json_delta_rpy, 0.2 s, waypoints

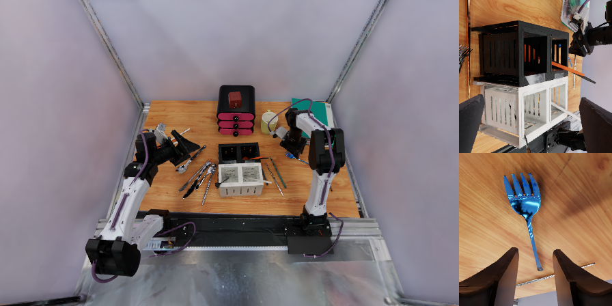R 352 -319 44, -5 -10 -99, 79 -62 2, 30. L 259 175 234, 69 -59 -43, 0 -58 81, 84. Camera -183 6 943, 52 2 -86, 0 -100 -2

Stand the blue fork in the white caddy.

{"right": {"position": {"x": -0.4, "y": 5.4, "z": -6.2}, "rotation": {"roll": 2.1, "pitch": -0.1, "yaw": -0.5}, "grip": 0.37}, "left": {"rotation": {"roll": 0.0, "pitch": -0.1, "yaw": 0.0}}}
